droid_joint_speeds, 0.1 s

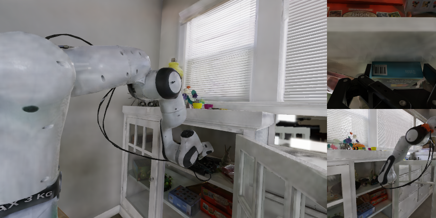R joints -7 67 -1 -88 6 199 -1, 797 -133 13, 67 -14 -73, 20 98 0, 88. Camera -65 -345 373, 84 55 0, 54 -84 6

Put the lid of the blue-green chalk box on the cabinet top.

[0.00, 0.00, 0.00, 0.00, 0.00, 0.00, 0.00, 0.00]
